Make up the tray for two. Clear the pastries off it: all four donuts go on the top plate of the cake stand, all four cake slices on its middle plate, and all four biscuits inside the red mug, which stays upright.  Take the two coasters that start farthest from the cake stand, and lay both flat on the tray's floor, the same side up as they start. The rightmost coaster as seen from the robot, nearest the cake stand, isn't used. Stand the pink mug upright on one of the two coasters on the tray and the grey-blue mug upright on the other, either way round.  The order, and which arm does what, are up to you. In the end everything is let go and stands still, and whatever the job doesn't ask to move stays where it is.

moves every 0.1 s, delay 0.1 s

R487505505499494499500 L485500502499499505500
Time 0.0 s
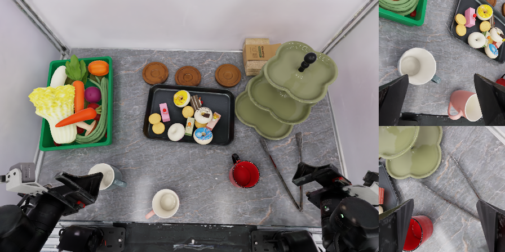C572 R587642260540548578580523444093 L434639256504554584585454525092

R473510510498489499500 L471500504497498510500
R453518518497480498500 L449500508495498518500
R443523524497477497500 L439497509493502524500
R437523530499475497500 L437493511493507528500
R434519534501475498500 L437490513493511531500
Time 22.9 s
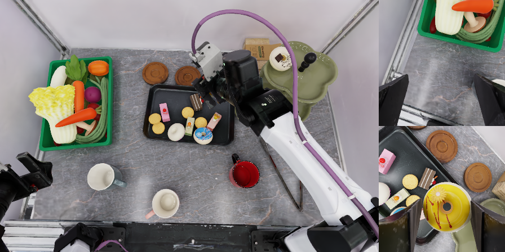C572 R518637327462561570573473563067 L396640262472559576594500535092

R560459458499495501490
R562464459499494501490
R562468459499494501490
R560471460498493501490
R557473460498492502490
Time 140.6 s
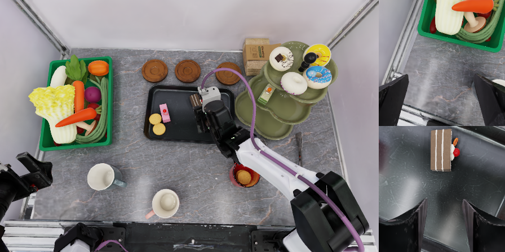C572 R514679318476564573594497534051 L396640262472559576594500535092

R490477516510503506500
R491479515509503506500
R492481513508502506500
R494483511506502505500
R496488508504501503500
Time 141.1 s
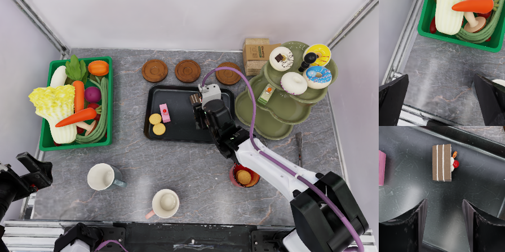C572 R512676321475558577595499531051 L396640262472559576594500535092

R498492504
R499497501
hold
R501502498
R501502498
R501502498
R501501498
R501501498
R501501498
R501501498
R501501498
R501501498
R501501498500500499517
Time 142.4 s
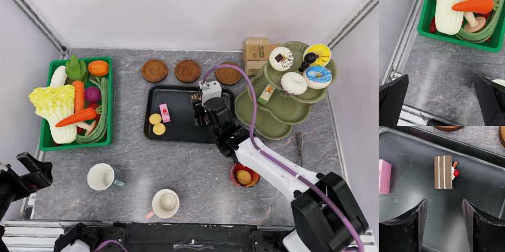C572 R512674323475556579595499531051 L396640262472559576594500535092

R501501499500500500516
R500501499500500500512
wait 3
R498510505
R495520511500499500500
R493529517
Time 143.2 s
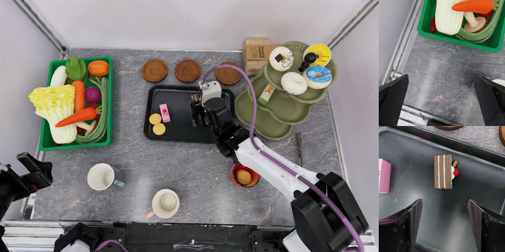C572 R512674323475556579595499531067 L396640262472559576594500535092

R491536522
R491533523
R490523524
R491512523504499502500
R492508523504499502500
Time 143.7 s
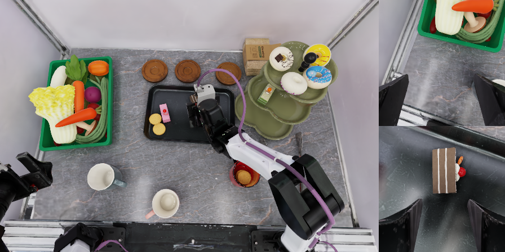C572 R509687327476559577595499531067 L396640262472559576594500535092

R495505518503499502500
R497505514502499502500
R500504511
R500503510
R500503510
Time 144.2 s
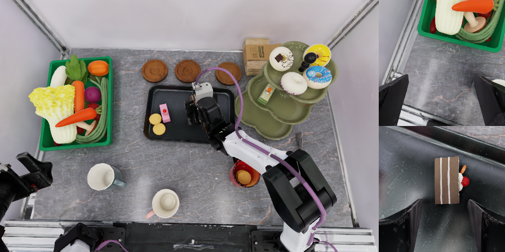C572 R508687329475558578595499531067 L396640262472559576594500535092

R499504510
R500504508
R500502505
hold
hold
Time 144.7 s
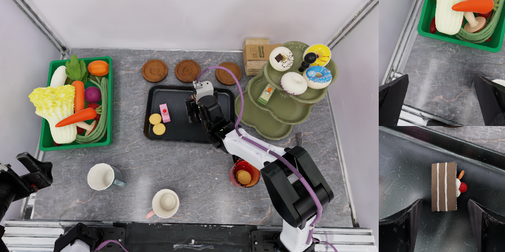C572 R508688331474557578595500532067 L396640262472559576594500535092

hold
hold
hold
R500500500500500500460
R500500500500500500460
R500500500500500500463
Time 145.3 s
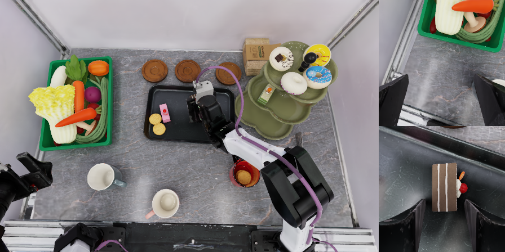C572 R508688331474557578595500532032 L396640262472559576594500535092

R500500500500500500488
R500500500500500500489
R500500500500500500490
R500500500500500500490
R500500500500500500490
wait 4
R506487496
R512475492
R522459485
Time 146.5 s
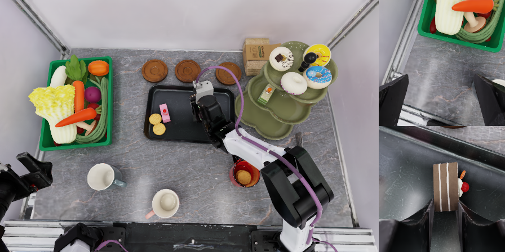C572 R508688331473557578595500532030 L396640262472559576594500535092

R531443477
R541436464502500500490
R546439454
R550453443500499499490
R552464439498498498490
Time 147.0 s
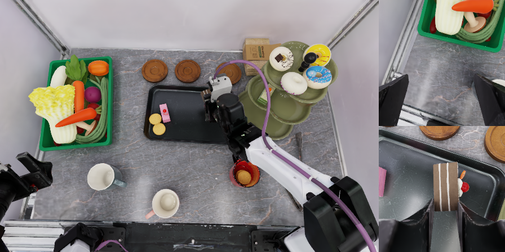C572 R521664322473551582595500531030 L396640262472559576594500535092

R553469437498498498490
R552471436498497498490
R551471436498497498490
R550473435497497498490
R553479437496497498490
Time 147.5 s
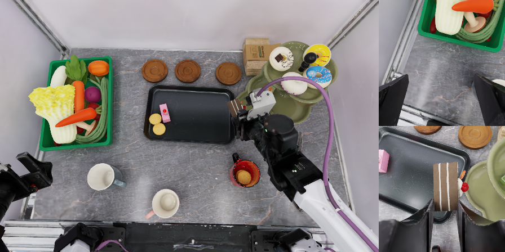C572 R541644302472544585595500531029 L396640262472559576594500535092

R556487438495496497490
R562498446494495497490
R564506452493493498490
R565518467493491499490
R561524478494488501490
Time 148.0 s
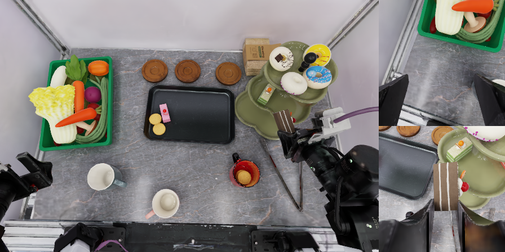C572 R568632288479539590597496525029 L396640262472559576594500535092

R553526493497485503490
R547524505501483504490
R533516511504483504490
R524508513507485503490
R508495509509487500490
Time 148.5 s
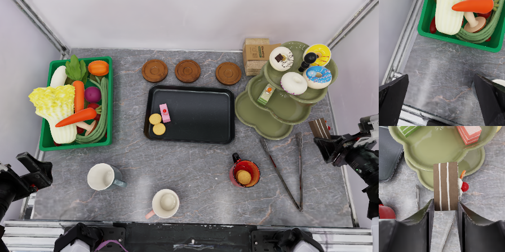C572 R597645288474544586596503528029 L396640262472559576594500535092

R498488506509490499490
R492490502506492499490
R491493500504494501490
R492496499502495501490
R492496498502496502490
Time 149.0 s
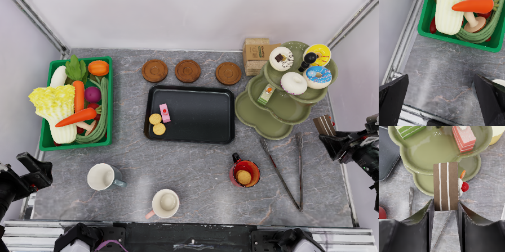C572 R598642290469539587594498534029 L396640262472559576594500535092

R494497498501497502490
R495499498
R497500498
R498500498
R499501498
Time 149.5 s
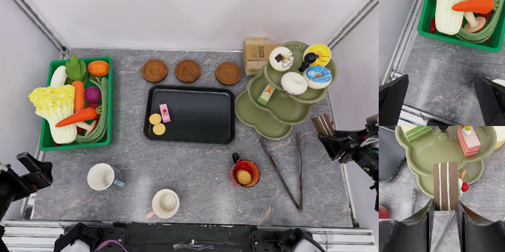C572 R597641290466537586593499537029 L396640262472559576594500535092

R499501498
R499501498
hold
hold
hold
hold
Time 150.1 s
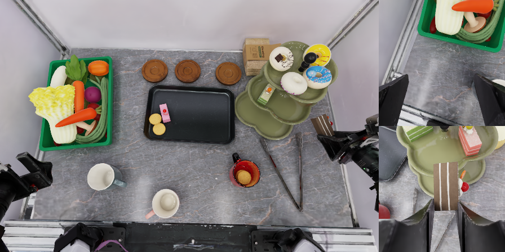C572 R596641290466538586593500537029 L396640262472559576594500535092

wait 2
R496501512
R491502524
R488503537
R488503546499502499490
R493504548500505499490
